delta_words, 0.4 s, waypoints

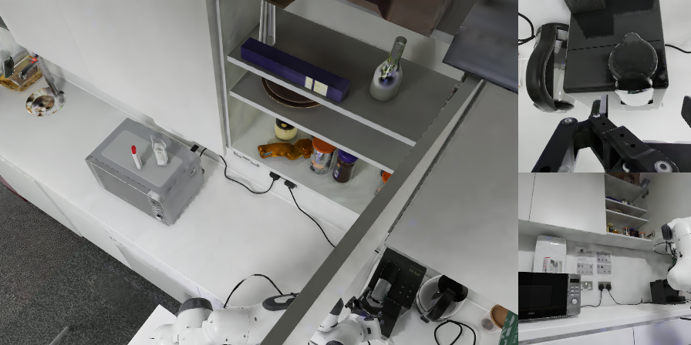R 419 1578 417, 53 64 56, -73 0 69, 73. Camera 1862, 1 85 53, 100 -1 0

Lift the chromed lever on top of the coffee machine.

R right 42 down 26 away 40 tipaway 6 ccw 12 tipright 5 open 1
